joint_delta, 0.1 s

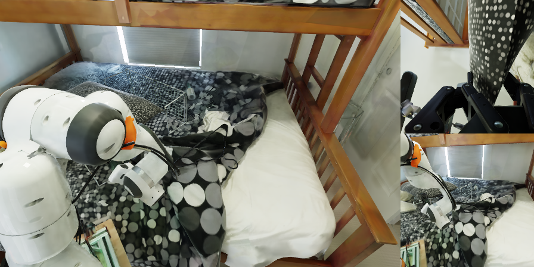R joints 26 12 10 -155 108 79 102, 174 454 317, -31 90 29, -13 27 -96, 47. Camera 162 -302 906, 43 63 -65, 82 -57 0

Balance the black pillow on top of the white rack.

R500505499497507512498460
